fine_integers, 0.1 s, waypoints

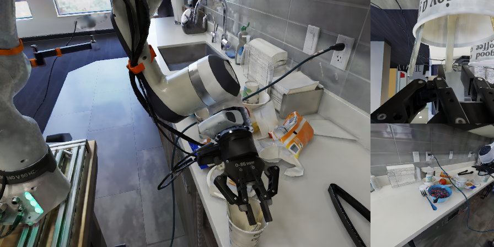R 480 -285 152, -4 -87 -48, 100 -4 0, 28. Camera 300 -542 560, 16 82 -55, 97 -22 -5
48036,-28496,15208,16090,15455,-9501,2815

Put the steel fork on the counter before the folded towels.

48140,-27454,16817,16117,15437,-9467,2816
